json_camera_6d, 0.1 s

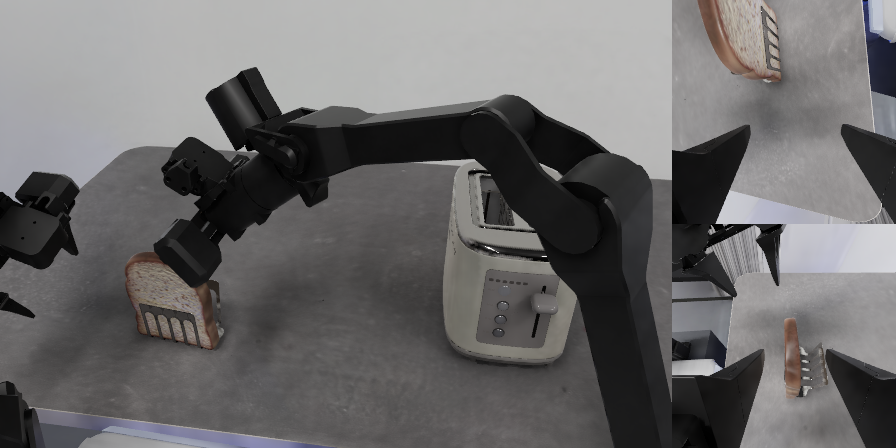R -181 21 711, -73 42 55, 28 -55 79, 56. L -339 65 714, 25 61 75, -34 78 -53, 85. Camera 547, 0 -86 -50
{"right": {"position": [-0.181, 0.021, 0.711], "rotation": [-0.630, -0.723, -0.283, 0.277, -0.550, 0.788], "gripper": 0.056}, "left": {"position": [-0.339, 0.065, 0.714], "rotation": [0.909, 0.123, -0.397, -0.336, 0.781, -0.527], "gripper": 0.085}}

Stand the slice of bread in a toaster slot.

{"right": {"position": [-0.190, 0.029, 0.719], "rotation": [-0.632, -0.718, -0.292, 0.262, -0.552, 0.791], "gripper": 0.056}, "left": {"position": [-0.340, 0.065, 0.715], "rotation": [0.909, 0.124, -0.397, -0.337, 0.780, -0.527], "gripper": 0.086}}
